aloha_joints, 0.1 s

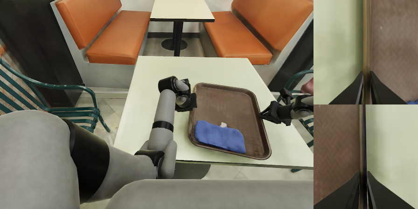R joints -1 35 26 -94 54 76 -8, 514 -408 50, 52 27 -81, -24 -87 -44, 9. L joints -1 -25 -11 -89 10 77 6, 560 -96 48, 32 -48 -82, -21 -88 43, 10. Torso joints 592. Base. Camera 63 61 589, 69 1 -72, 0 -100 0
[-0.019, -0.439, -0.194, -1.560, 0.175, 1.352, 0.108, 0.11, -0.025, 0.610, 0.454, -1.635, 0.941, 1.323, -0.135, 0.11, 0.592, 0.000, 0.000, 0.000]

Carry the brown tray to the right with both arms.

[-0.027, -0.443, -0.200, -1.495, 0.164, 1.310, 0.095, 0.00, -0.023, 0.636, 0.432, -1.586, 0.930, 1.290, -0.170, 0.00, 0.592, 0.000, 0.000, 0.000]
